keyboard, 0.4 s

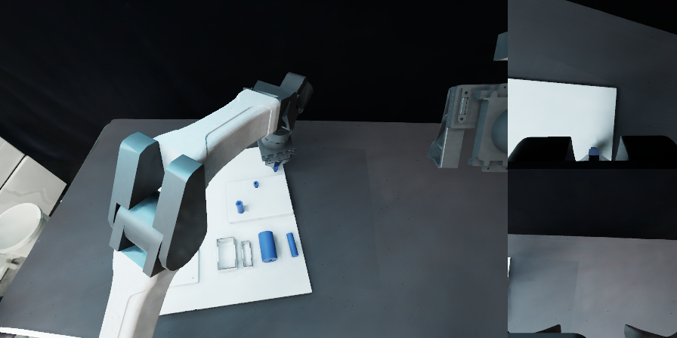R 280 328 232, 6 67 74, 100 0 -8, 73. L 5 528 370, -10 91 40, 98 1 22, 10. Camera 561, -8 82 56, 100 9 0

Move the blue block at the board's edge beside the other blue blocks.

L> a18 r43 s12 x10
